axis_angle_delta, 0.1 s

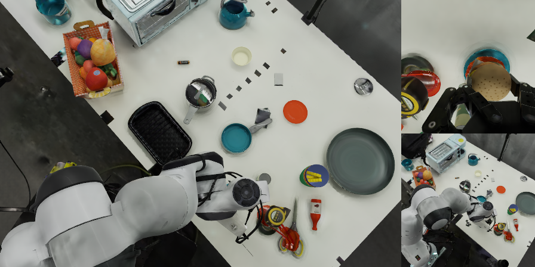R 398 -325 50, 1 0 -100, 13 99 0, 64. Camera 306 -243 1179, 20 11 -97, 49 -87 0

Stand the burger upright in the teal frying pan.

position: 3.9 1.9 4.6; rotation: 0.23 0.96 -0.14 0.5; gripper: 2.4
